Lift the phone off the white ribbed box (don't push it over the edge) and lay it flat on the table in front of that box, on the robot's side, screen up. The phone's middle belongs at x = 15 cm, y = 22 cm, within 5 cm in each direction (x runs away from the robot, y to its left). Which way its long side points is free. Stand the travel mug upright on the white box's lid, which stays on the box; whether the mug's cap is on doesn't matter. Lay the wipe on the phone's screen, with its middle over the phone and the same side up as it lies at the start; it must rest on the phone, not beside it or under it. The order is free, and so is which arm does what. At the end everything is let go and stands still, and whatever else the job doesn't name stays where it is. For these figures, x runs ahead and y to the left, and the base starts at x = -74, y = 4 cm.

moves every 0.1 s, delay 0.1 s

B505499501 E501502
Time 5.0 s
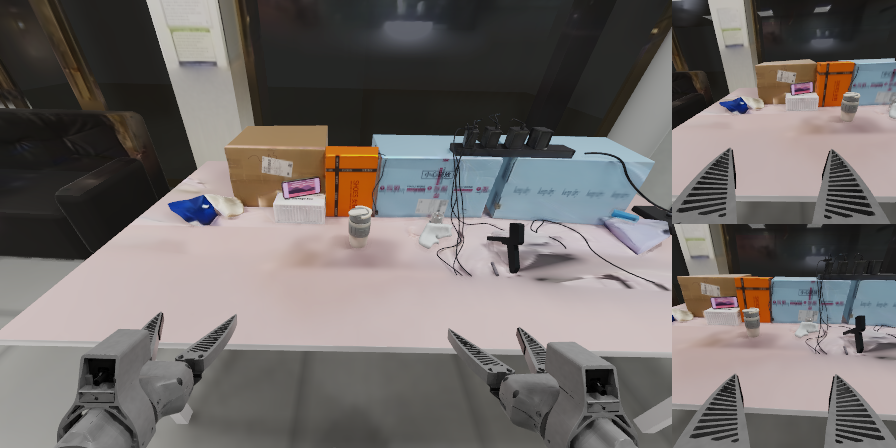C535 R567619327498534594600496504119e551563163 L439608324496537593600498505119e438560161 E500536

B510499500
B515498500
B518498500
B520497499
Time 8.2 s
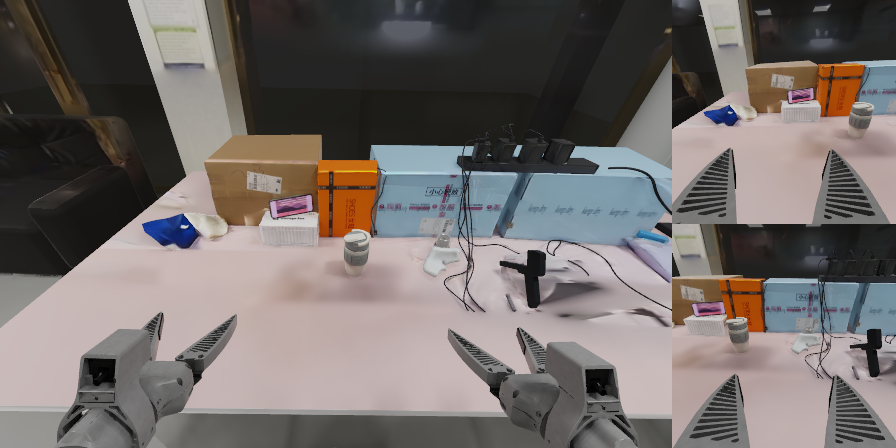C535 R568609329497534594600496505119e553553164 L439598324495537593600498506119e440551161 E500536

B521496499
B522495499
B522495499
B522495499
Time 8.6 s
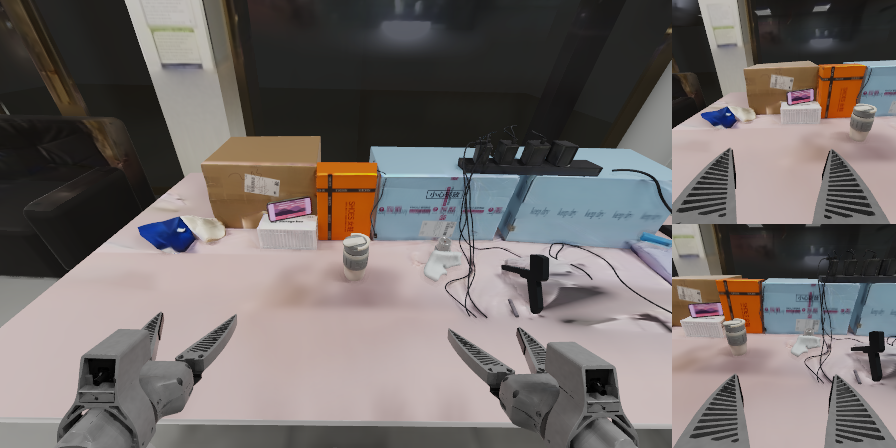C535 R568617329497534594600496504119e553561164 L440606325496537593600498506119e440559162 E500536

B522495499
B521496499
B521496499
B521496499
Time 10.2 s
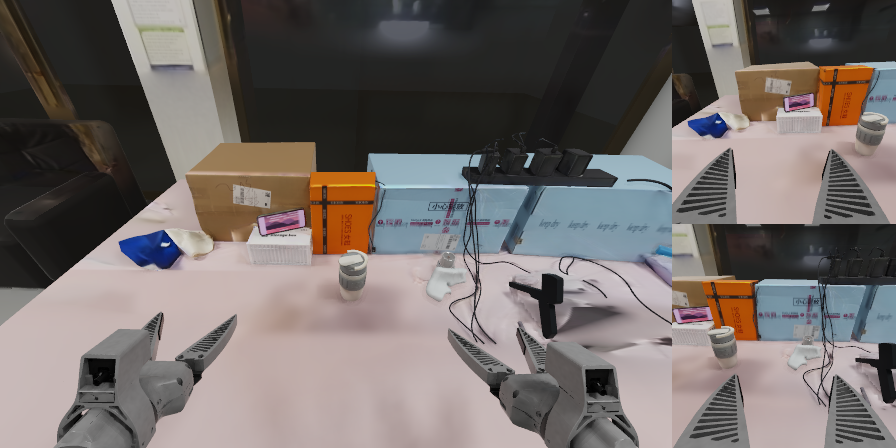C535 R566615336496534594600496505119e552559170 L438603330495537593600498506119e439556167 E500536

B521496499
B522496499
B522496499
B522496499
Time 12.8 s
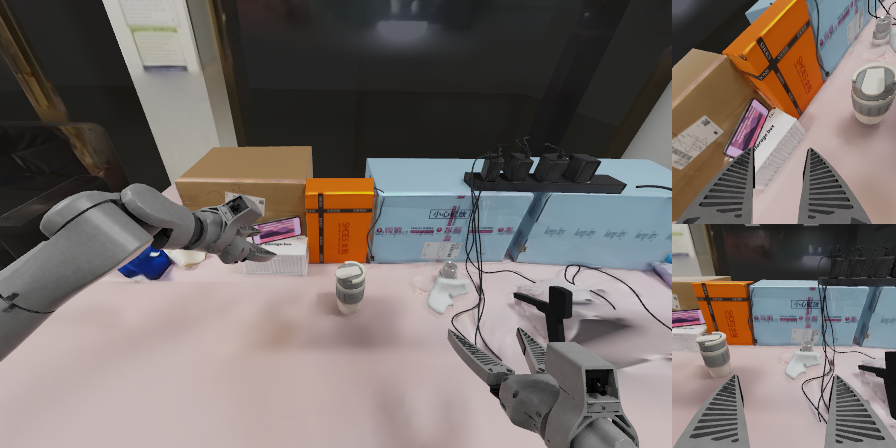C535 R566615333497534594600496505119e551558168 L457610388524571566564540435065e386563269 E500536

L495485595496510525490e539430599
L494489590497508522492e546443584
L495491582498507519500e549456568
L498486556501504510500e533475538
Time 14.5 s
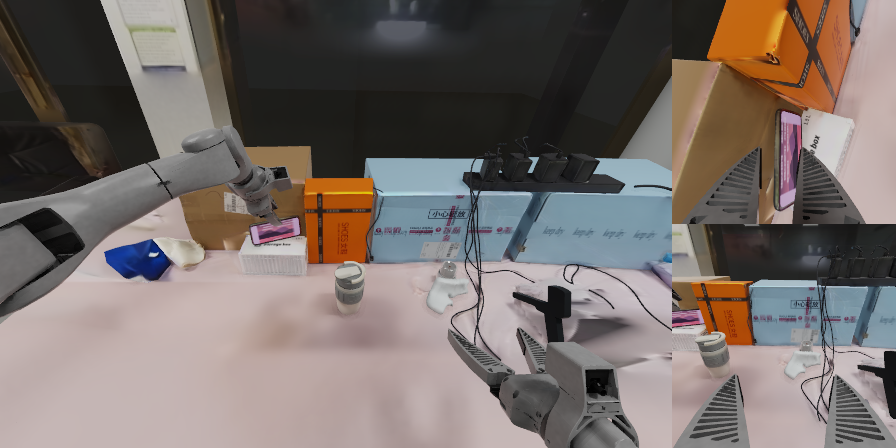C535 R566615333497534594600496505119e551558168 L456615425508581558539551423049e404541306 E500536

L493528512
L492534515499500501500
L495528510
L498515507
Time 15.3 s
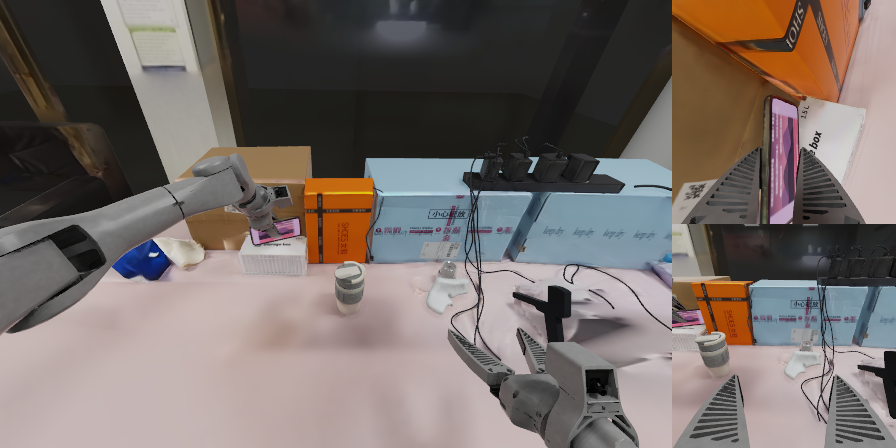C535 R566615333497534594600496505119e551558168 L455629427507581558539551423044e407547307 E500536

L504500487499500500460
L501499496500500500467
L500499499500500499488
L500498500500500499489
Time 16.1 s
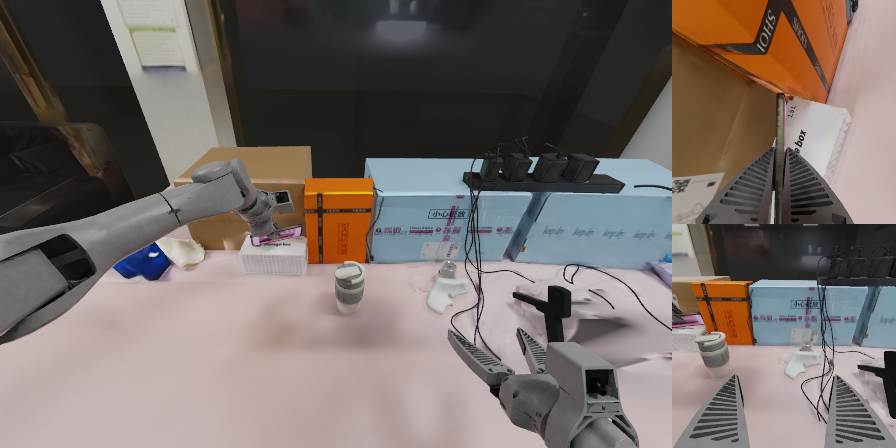C535 R566615333497534594600496505119e551558168 L456630423507582557539550423012e405548305 E500536

hold
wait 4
L501493497
L501486495
L501475483500497495490
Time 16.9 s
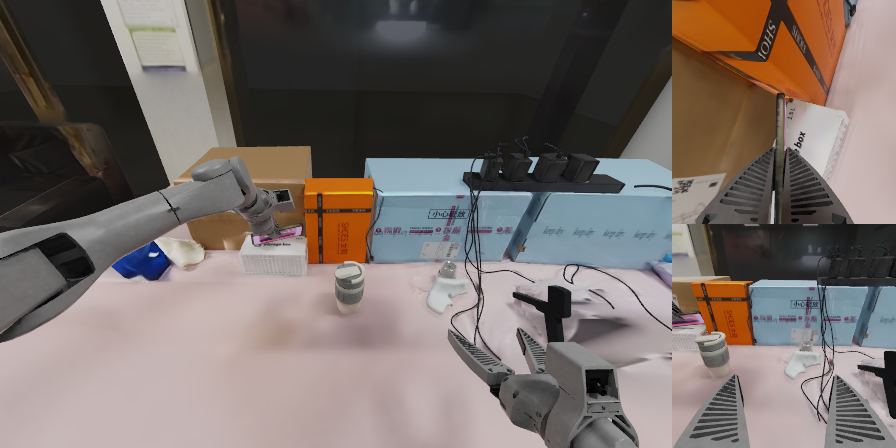C535 R566615333497534594600496505119e551558168 L457628422508582557539550423012e403548304 E500536

L501467471499494491490
L497478457497496482490
L496488449497498474490
L488509447496501469490
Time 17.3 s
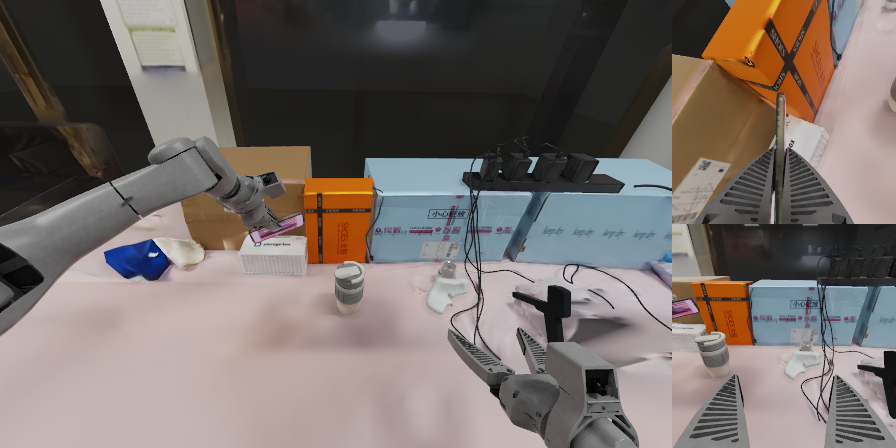C535 R566615333497534594600496505119e551558168 L459613411523579557553539425012e394548293 E500536

L491521462496503480490
L486525462496504476490
L493513461498502464490e488526445
L485525458496497461490e497538447
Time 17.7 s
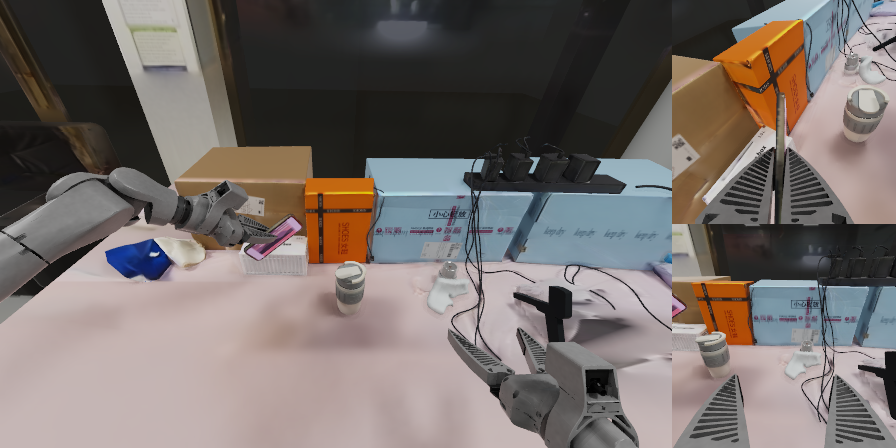C535 R566615333497534594600496505119e551558168 L456610396556562554560514421012e383555270 E500536

L493538461492490464490
L495532474492483468490
L498529485490473470490
L499530491486466471490
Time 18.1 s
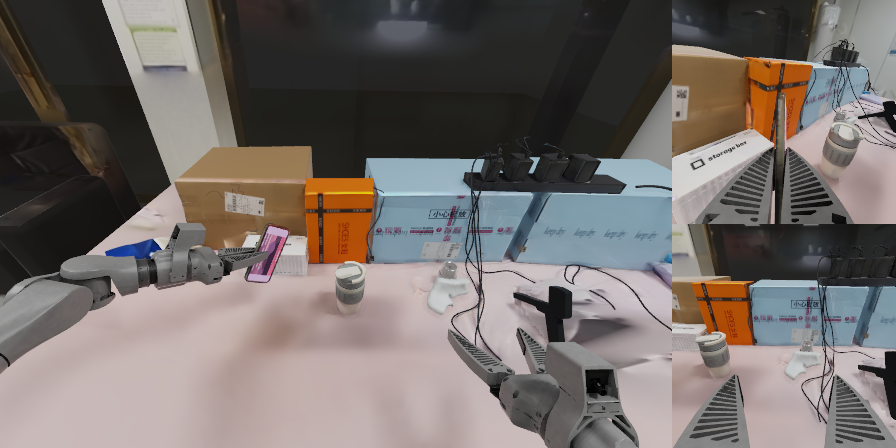C535 R566615333497534594600496505119e551558168 L450617387569532564572476435012e385571250 E500536

L505531489484464470490
L505528491484462469490
L504524493484461469490
L502520496484459468490
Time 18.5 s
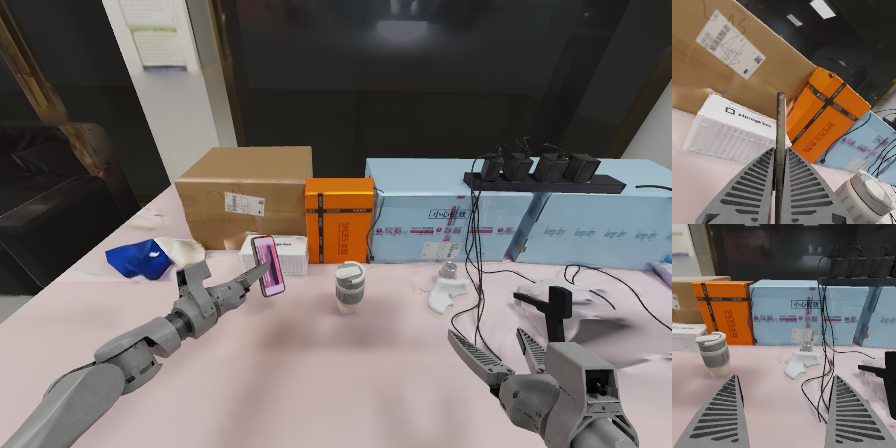C535 R566615333497534594600496505119e551558168 L449628385538525589575435486012e402590229 E500536

L503518497485460468490e596542473
L501515498487460469490e603532489
L500516499488463472490
L500516500489466474490
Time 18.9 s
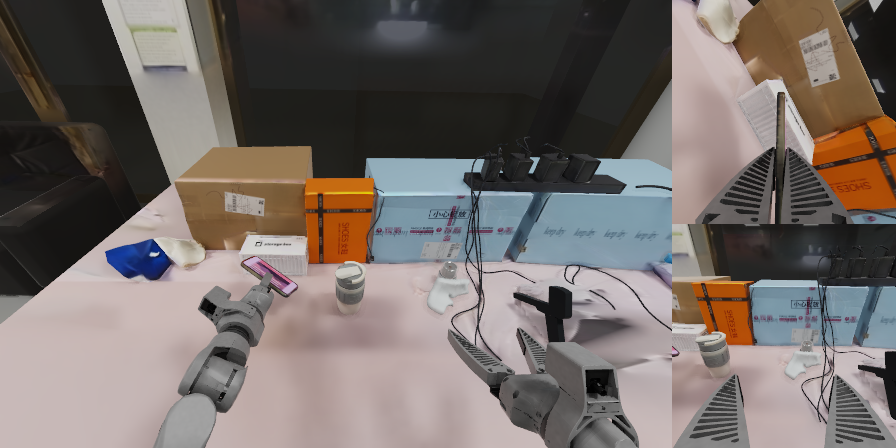C535 R566615333497534594600496505119e551558168 L449638383498538593535413536012e436605221 E500536

L499523501491474481490
L502527501494482486490e527502525
L501529500497490492490e501503518
L498528501498496498490
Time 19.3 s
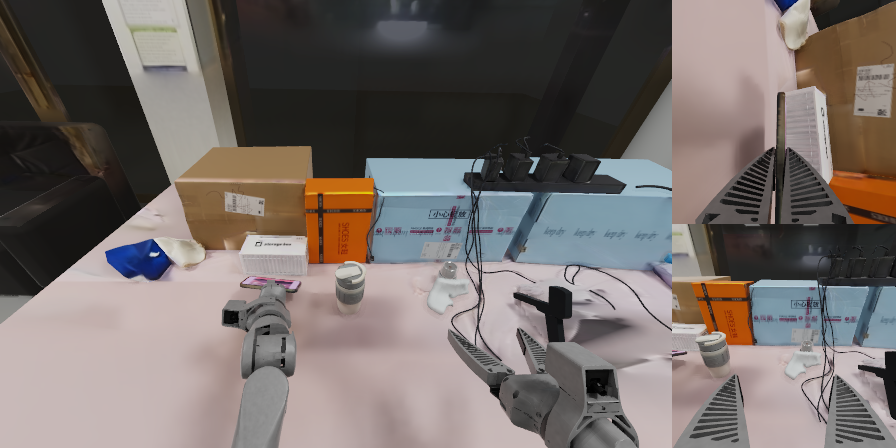C535 R566615333497534594600496505119e551558168 L449648383480550584497414551012e457607228 E500536

L498520500
L499512500
L497506499e485502505
L498503499e485502505
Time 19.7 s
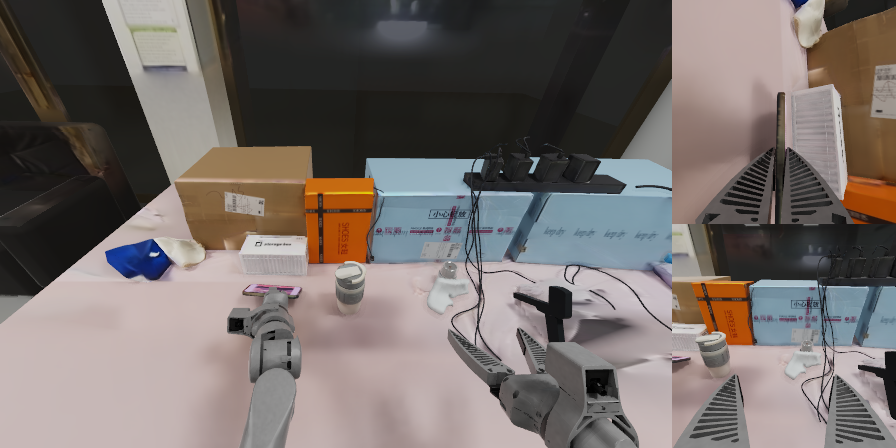C535 R566615333497534594600496505119e551558168 L449655383479552583495415552012e455607231 E500536

L496501500
L498502500
L500502499
L500502499
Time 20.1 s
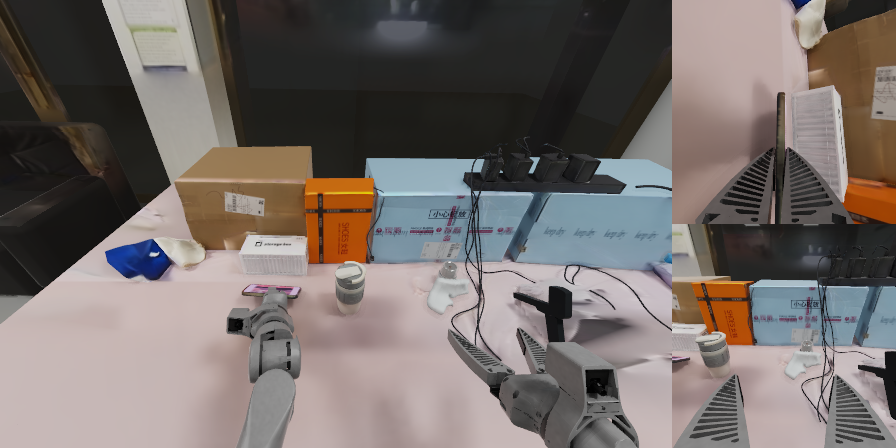C535 R566615333497534594600496505119e551558168 L448655383479552583496415552012e452608232 E500536

hold
hold
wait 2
L500500500500500500536
L500500500500500500536
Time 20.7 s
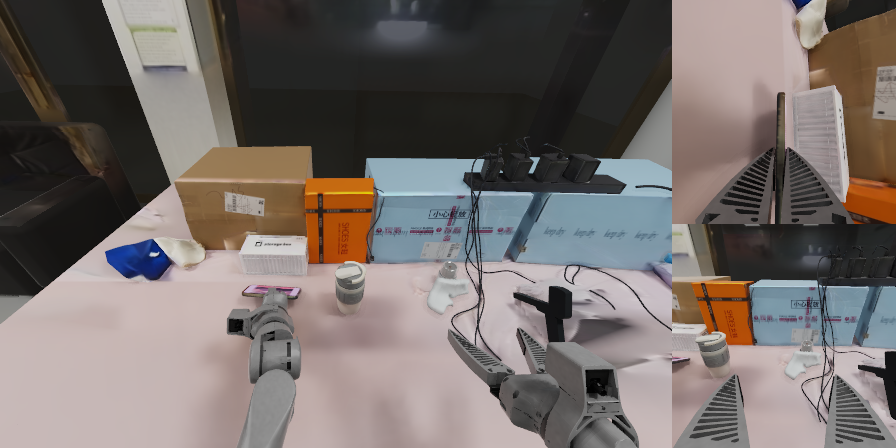C535 R566615333497534594600496505119e551558168 L448655383478552583496415552016e452608232 E500536

L500500500500500500527
L500500500500500500505
hold
hold
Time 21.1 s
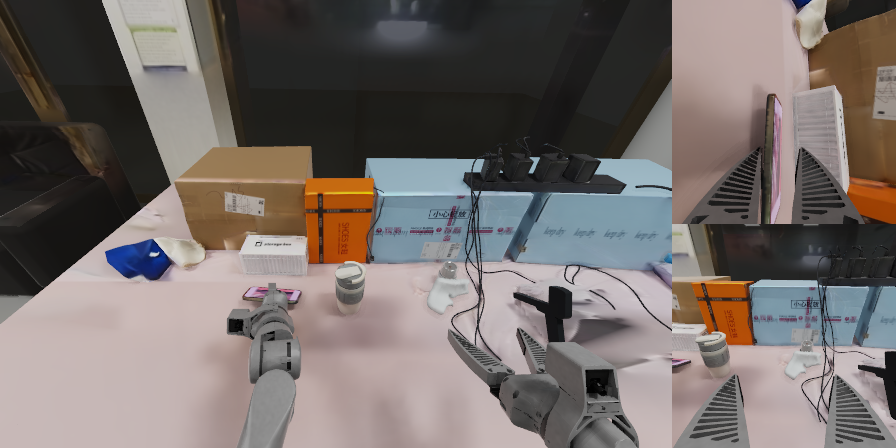C535 R566615333497534594600496505119e551559168 L448655383478552583496415552046e452608232 E500536

hold
R495502504500498500500 L499500495
R490503507500496500500 L499500491
R477507516499492500500 L498499484
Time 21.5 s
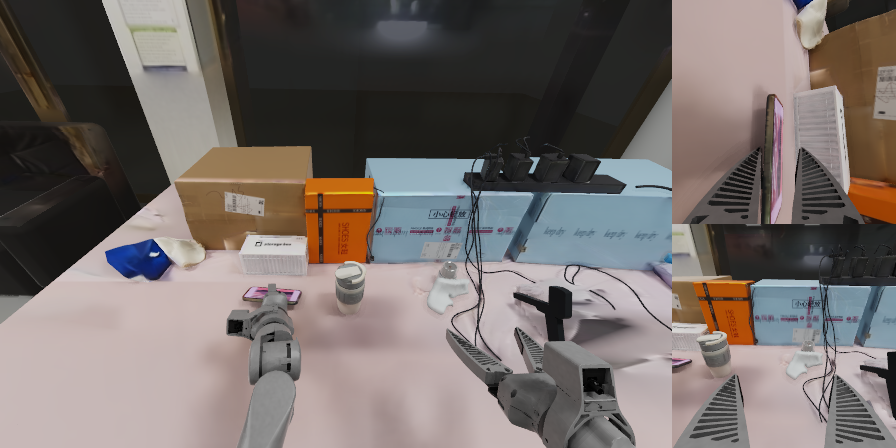C535 R564615333495534594600496506119e552561169 L448655382479552583496415552046e451607231 E500536

R467511524498489499500 L498499478e486498483
R459512530499486499500 L490497476501501500500e476497478
R456512533499484499500 L480495477500503500500
R456512534499484499500 L462488478500509500500
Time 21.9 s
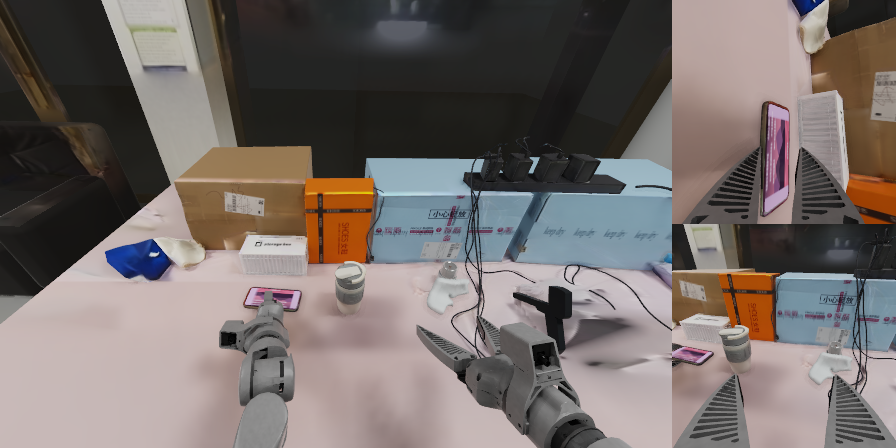C535 R550621342480537591597497523119e560575177 L446654374480551583496414552046e444606223 E500536

R456511535499484499500 L449482479500514501500
R457512534499485499500 L444477480500517503500
R459512534499486500500 L447477480500518502500
R463513533499488500500 L453480481500516502500e446462477
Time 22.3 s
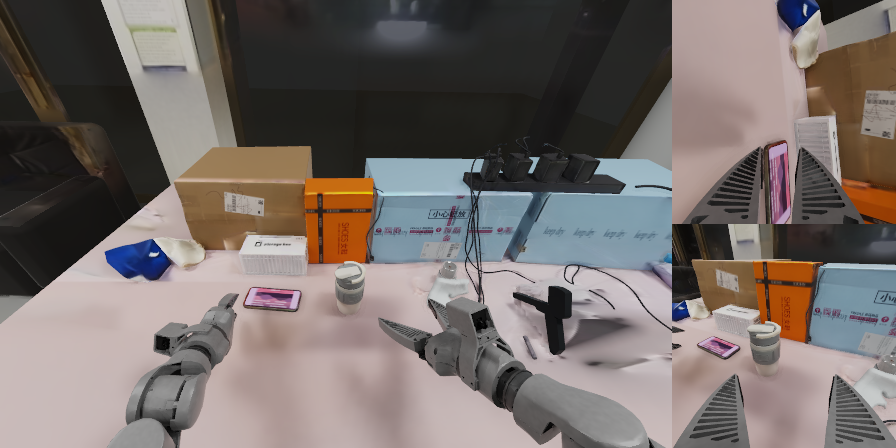C535 R530628353462540583590497543119e569593196 L424647367495551586504414551046e422597211 E500536

R468514533500490499500 L459484482499515502500e457464484
R474514529500493499500 L473492486499511501500
R480514525500495500500 L484497490499507501500
R489510517 L494500495499503500500
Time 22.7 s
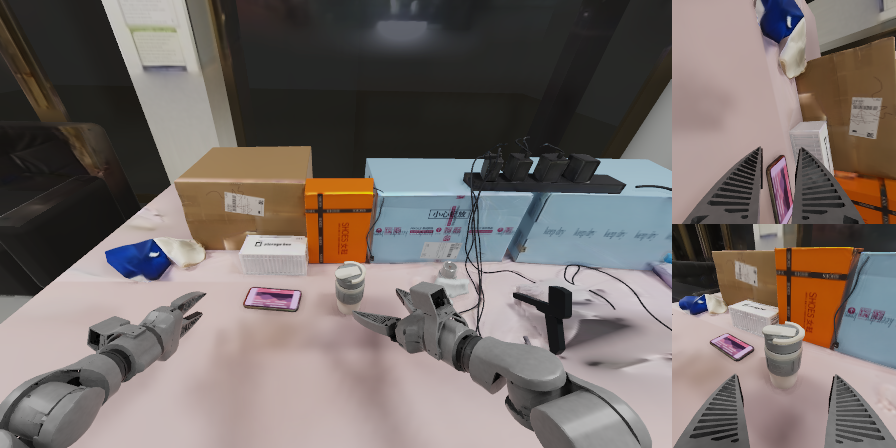C535 R517635364451542577584498554119e573602213 L408640362509551586514414549046e405585204 E500536

R495505511 L498501498
R497501505
R499499503
hold
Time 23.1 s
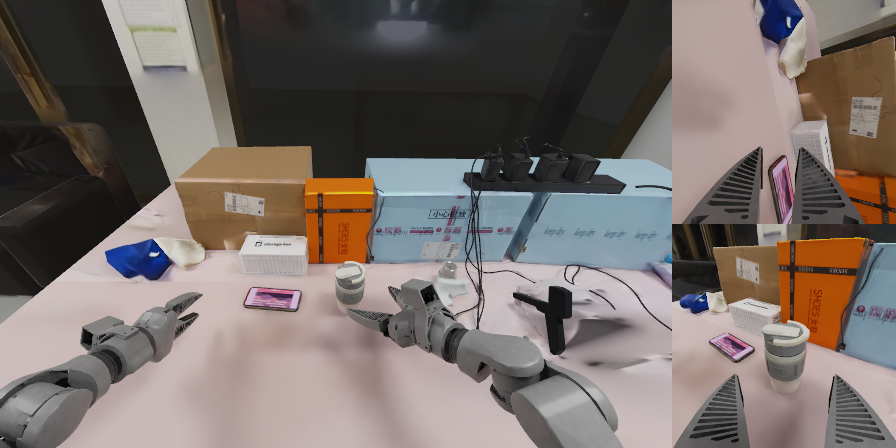C535 R514638367450542576583498556119e572604218 L407640362511551585515414549046e404583204 E500536

hold
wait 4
R496504506
R493507512
R487513524
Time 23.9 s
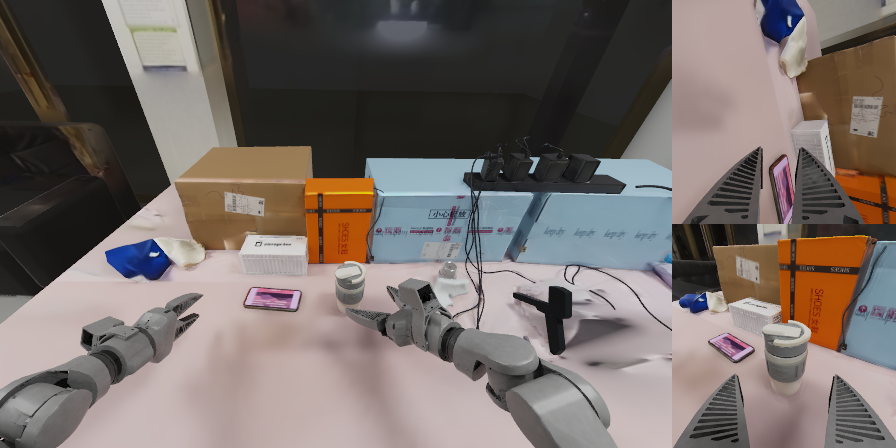C535 R513639369450542576583498556119e571605220 L407640361511551585515414550046e404583204 E500536

R481518534
R480517537502500499500
R482515536
R488510526
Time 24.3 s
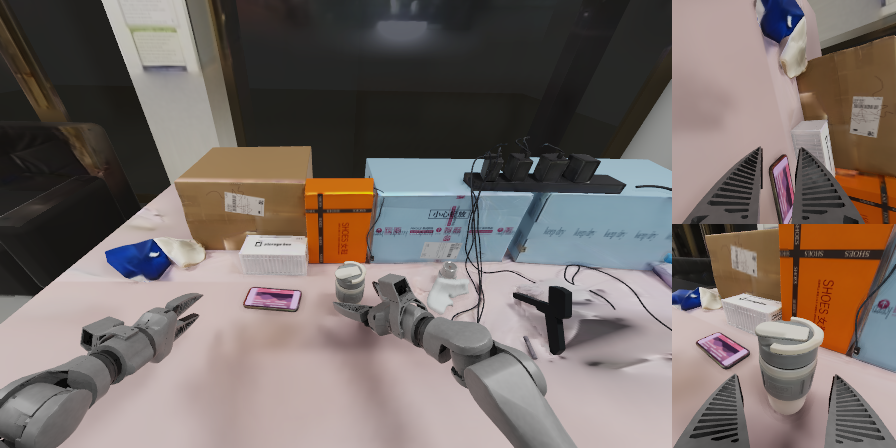C535 R505647380450542576583497556119e567607230 L407640361511551585515414550046e404583204 E500536

R493504517
R497501508500501500460
R499499503500501500460
R500500500500500500460
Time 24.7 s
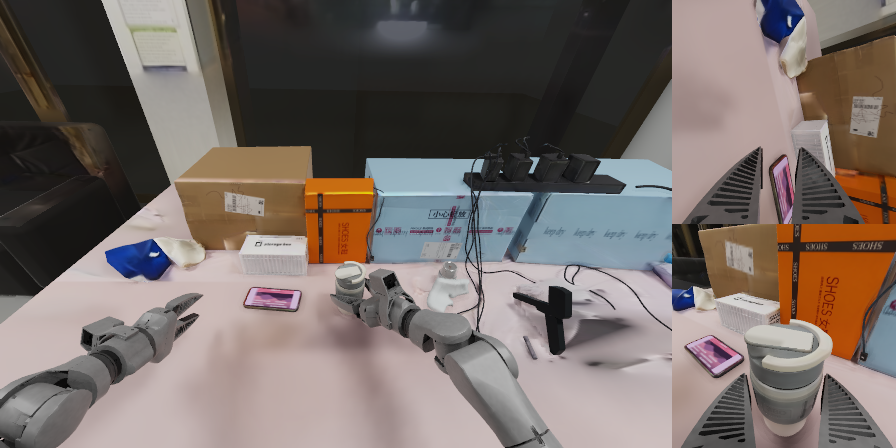C535 R502649386451541577583496556094e564608236 L407640361511551585515414550046e404583204 E500536

R500500500500500500460
R500500500500500500460
R500500500500500500460
hold
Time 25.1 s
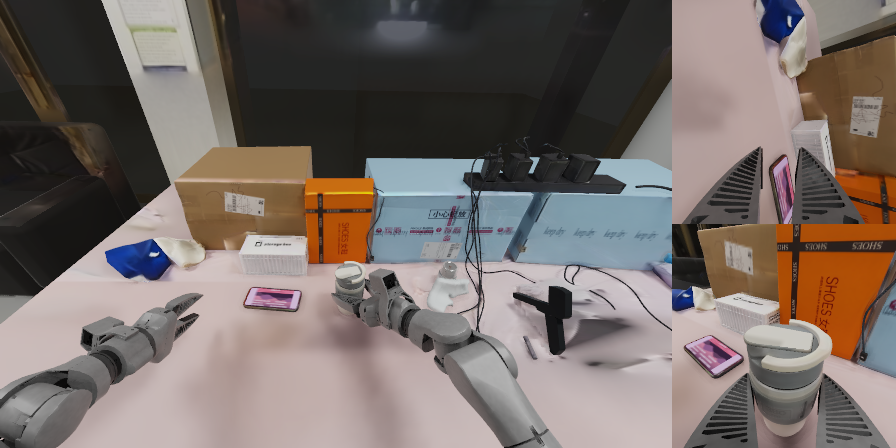C535 R502649386451541577583496555090e564608236 L407640361511551585515414550046e404583204 E500536

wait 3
R498493502
R495486504
R487468509501498501490
R481454514
R472449519501498501490
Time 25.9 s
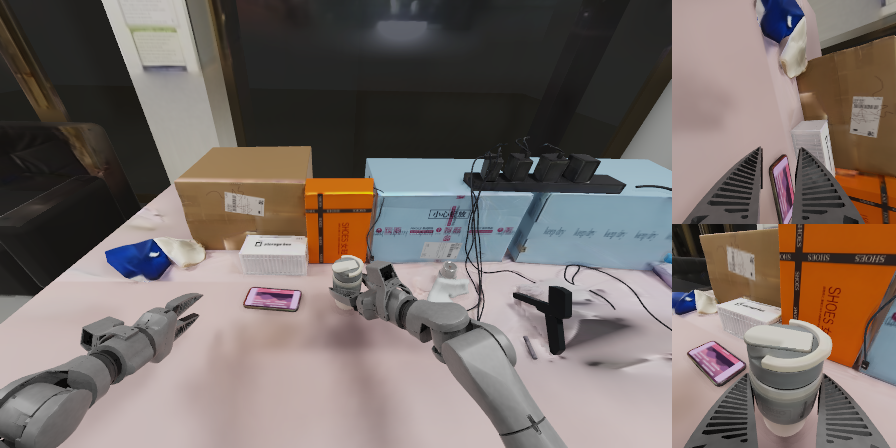C535 R499642388450542576583496556090e562608241 L407640361511551585515414550046e404583204 E500536

R467451523501498500490
R462454529501498500490
R457457532502498501490
R453466536502498501490
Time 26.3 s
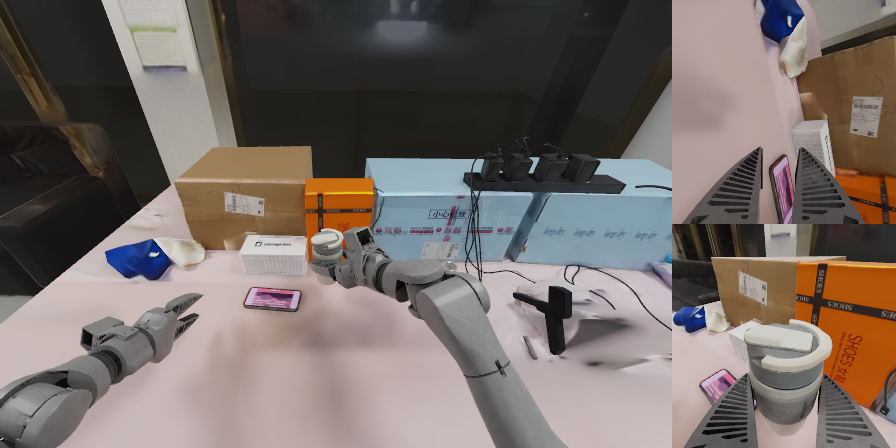C535 R484626396447542574580497559089e554606256 L407640361511551585515414550046e404583204 E500536

R450472538501498500490
R448478540501498500490
R447480541501497501490
R448486542501497501490
